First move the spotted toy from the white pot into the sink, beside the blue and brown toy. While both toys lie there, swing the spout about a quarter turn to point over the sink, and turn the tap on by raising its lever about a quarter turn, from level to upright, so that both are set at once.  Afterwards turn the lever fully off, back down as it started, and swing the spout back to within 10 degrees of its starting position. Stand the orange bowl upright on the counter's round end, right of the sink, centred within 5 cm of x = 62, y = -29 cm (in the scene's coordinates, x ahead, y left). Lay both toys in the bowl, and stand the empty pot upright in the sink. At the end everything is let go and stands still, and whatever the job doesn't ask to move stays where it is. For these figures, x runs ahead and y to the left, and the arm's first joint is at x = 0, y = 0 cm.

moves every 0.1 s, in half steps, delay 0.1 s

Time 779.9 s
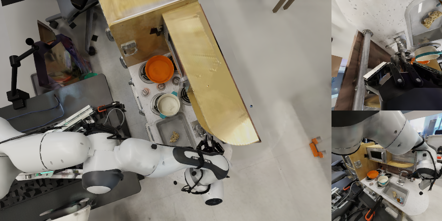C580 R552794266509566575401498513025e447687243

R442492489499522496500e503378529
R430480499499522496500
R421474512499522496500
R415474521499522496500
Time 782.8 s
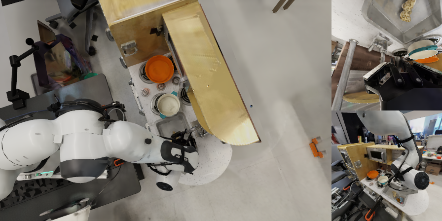C580 R527793273533566567410500544025e444653255

R500502500500500500540
R500502500500500500538
R500502500500500500529
R493486483500500500520
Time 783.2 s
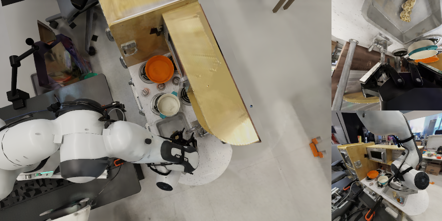C580 R527793273533566567410500544056e443653255

R485472467500500500511
R478450440504502502500
R475430418505504504500
R499448416515512512500e496474462
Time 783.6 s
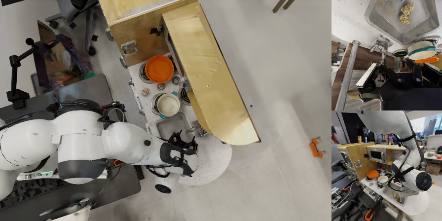C580 R526792269534567566411500546067e443651254

R523474424523520520500
R525494452523516520500
R537522463525518526500
R554540466527520530500
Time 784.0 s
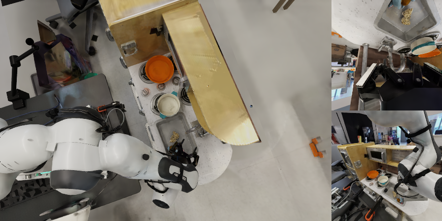C580 R528786257538564567416493554067e443649249

R549540476522514526500
R554550483525516529480
R558554492529520531480
R562558509532524534483
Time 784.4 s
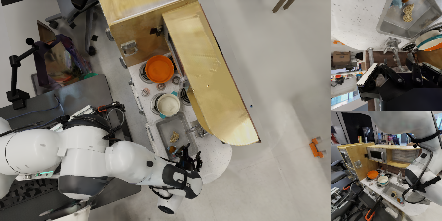C580 R534790253539561569425478562058e445656245

R563560525534526535493
R562562538536528536500
R562562545536530536500
R563560547535530534500
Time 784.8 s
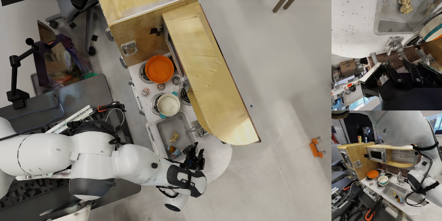C580 R541796256540557572439458567047e447667243

R561558541531530532500
R550546527523522523500
R545540523517516518500
R540534519513512513500
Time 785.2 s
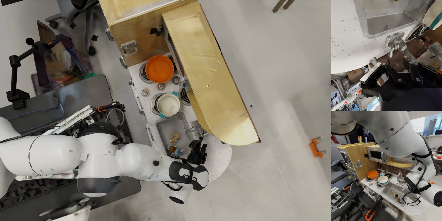C580 R547803263542553574455442568047e448677243

R537530519510510510500
R532530519508508509500
R528528517507506507500
R523524513506504505500
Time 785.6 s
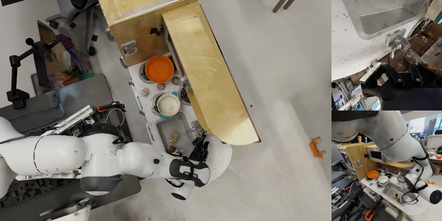C580 R551805266544552574459438567047e448683243

R520524511504504507500
R520524511503502505500
R519522514503502505500
R517522515
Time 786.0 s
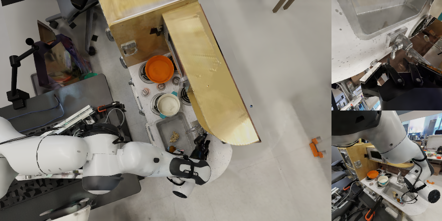C580 R553807267544551574461437567047e448686243

R513520513
R510518508
R509516506
R508514504
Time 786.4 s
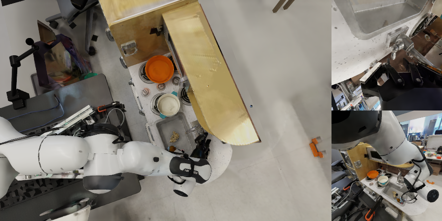C580 R554808268544551574461437567047e447688243

R505512504
R504508502
R503504501
hold
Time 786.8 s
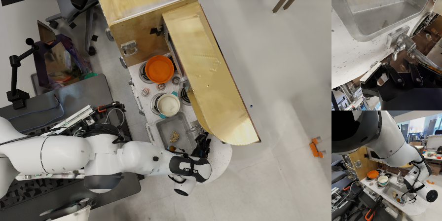C580 R554810269544551574463435566047e447691243

hold
R496498498
R494500499
R496500501
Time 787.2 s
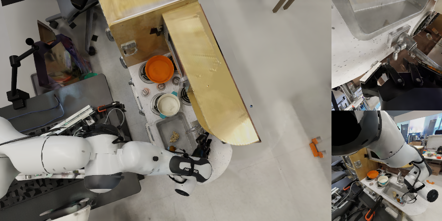C580 R555810269544551574462436567047e447692243

R496498501
R497498502
R497498502
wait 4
R503504508
R508510519
R514518527
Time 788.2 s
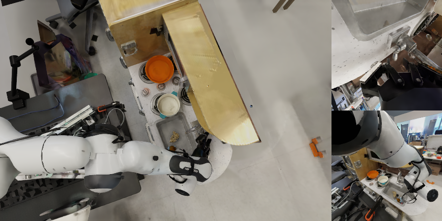C580 R555810270543551574462435566047e447692244

R521524534
R526530535
R529534536
R529532529
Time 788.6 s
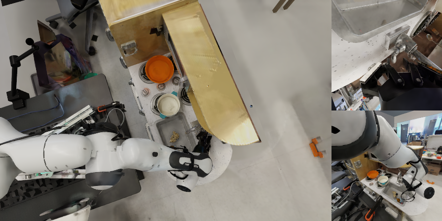C580 R556812275542552574463435566047e446696245

R527528523
R523522513501502497481
R518514505501502497481
R514510500501502497484
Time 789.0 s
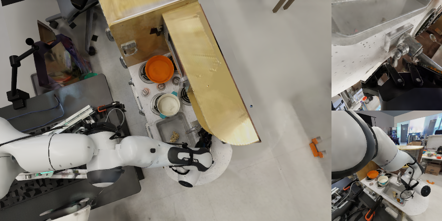C580 R558814278542551575463435566038e444702246

R512506497499502496494
R509500499499494491500
R507494500495488486500
R502488499493476478500
